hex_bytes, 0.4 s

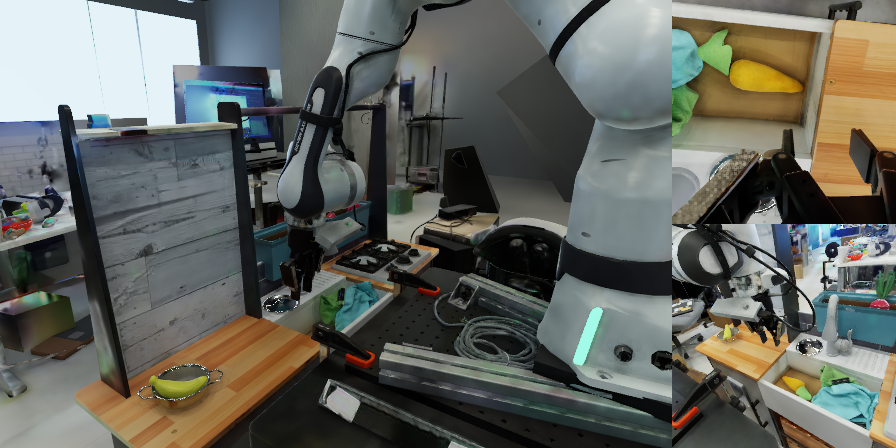R -78 411 833, -7 100 3, -48 0 -88, 43. Camera 509, 0 29 96, 100 0 0

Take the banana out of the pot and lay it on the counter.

7C8A677DE7F78066F87F6
